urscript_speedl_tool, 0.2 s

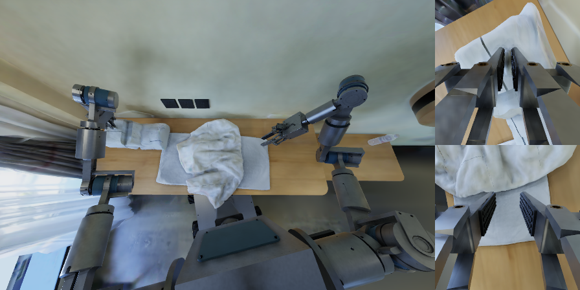R 249 636 216, -41 91 -7, 21 17 96, 32. L -604 658 313, -45 89 10, 41 11 91, 9. Camera 874, 0 96 29, 100 0 0

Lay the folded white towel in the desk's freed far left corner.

speedl(in_tool([0.000, 0.000, 0.000, 0.00, 0.00, 0.00]), a=5) # right
rq_move(167) # right
speedl(in_tool([0.015, -0.011, 0.060, -0.02, -0.04, -0.01]), a=5) # left
rq_move(255) # left
